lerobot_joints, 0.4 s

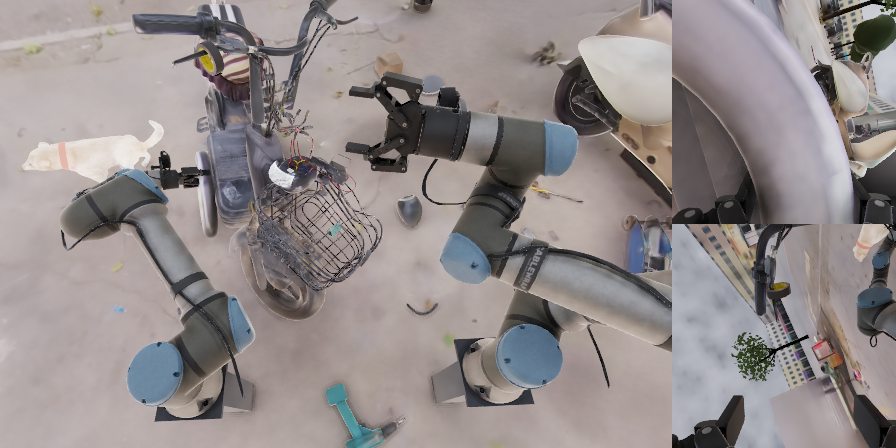R joints -35 -66 -125 10 109 110, 304 -24 1058, 28 96 -3, -35 7 -94, 87. L joints -53 -171 -47 -100 28 67, 787 501 321, 27 -92 -29, -19 -34 92, 70. Camera -113 4 1463, 50 0 -87, -4 -100 -2
{"right_j1.pos": -34.8, "right_j2.pos": -65.8, "right_j3.pos": -124.6, "right_j4.pos": 10.0, "right_j5.pos": 109.4, "right_j6.pos": 110.1, "right_grip.pos": 99, "left_j1.pos": -53.5, "left_j2.pos": -170.5, "left_j3.pos": -47.5, "left_j4.pos": -100.1, "left_j5.pos": 27.5, "left_j6.pos": 67.1, "left_grip.pos": 80}

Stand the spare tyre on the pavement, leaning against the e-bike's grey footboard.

{"right_j1.pos": -34.8, "right_j2.pos": -65.8, "right_j3.pos": -124.6, "right_j4.pos": 10.0, "right_j5.pos": 109.4, "right_j6.pos": 110.1, "right_grip.pos": 100, "left_j1.pos": -53.5, "left_j2.pos": -170.6, "left_j3.pos": -47.2, "left_j4.pos": -100.4, "left_j5.pos": 27.4, "left_j6.pos": 67.4, "left_grip.pos": 100}
